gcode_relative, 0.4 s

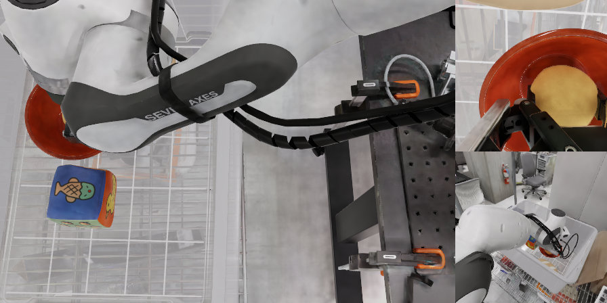R 795 -72 41, 13 4 -99, -7 100 3, 58. Camera 563 209 796, 0 -29 -96, -100 -2 0

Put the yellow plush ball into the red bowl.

G91 G1 X0.2 Y-0.1 Z-0.6 A0.2 B0.1 C0.1 S18.0
